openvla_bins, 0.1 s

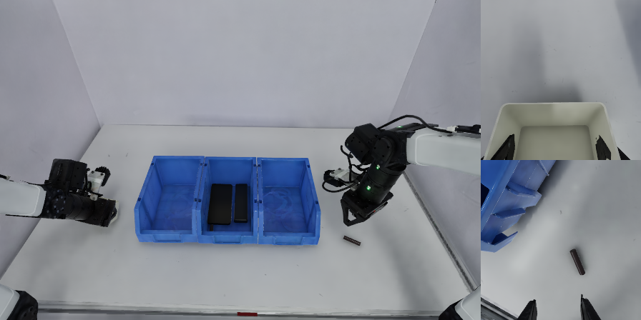R 271 138 704, -12 72 69, 80 -34 49, 37. L -383 139 806, 1 23 97, 98 21 -6, 70. Camera 675, 0 -76 -66

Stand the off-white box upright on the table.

130 133 133 129 128 127 102 128 127 131 137 127 124 176
